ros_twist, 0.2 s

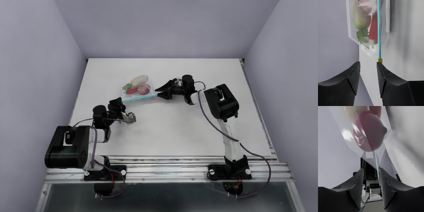R 438 49 71, 24 95 -19, -38 -9 -92, 29. L 360 253 91, 83 -48 -28, -36 -8 -93, 30. Camera -117 43 856, 50 0 -86, -1 -100 0

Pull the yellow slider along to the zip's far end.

right_twist: {linear: {x: -0.028, y: -0.063, z: 0.043}, angular: {x: 0.00, y: 0.00, z: 0.00}}
right_gripper: {position: 0.030}
left_twist: {linear: {x: -0.071, y: 0.037, z: 0.035}, angular: {x: 0.00, y: 0.03, z: -0.01}}
left_gripper: {position: 0.030}
